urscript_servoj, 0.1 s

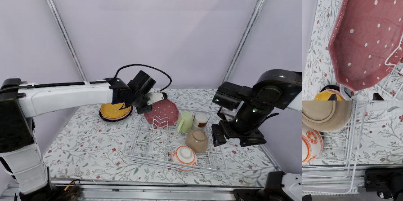R joints 46 74 72 -89 -1 46, 131 -262 190, -1 -1 -100, -1 -100 1, 94. L joints -53 108 92 -35 -19 34, 346 37 186, 62 -26 -74, -78 -26 -57, 40. Camera -93 8 579, 77 2 -64, 2 -100 -1
servoj([0.7993, 1.2922, 1.2537, -1.5472, -0.0103, 0.8017]) # right
rq_move(0) # right
servoj([-0.9207, 1.8936, 1.6027, -0.6151, -0.3316, 0.5857]) # left
rq_move(147) # left

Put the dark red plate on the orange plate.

servoj([-0.9220, 1.8664, 1.6436, -0.5727, -0.3160, 0.5794]) # left
rq_move(146) # left
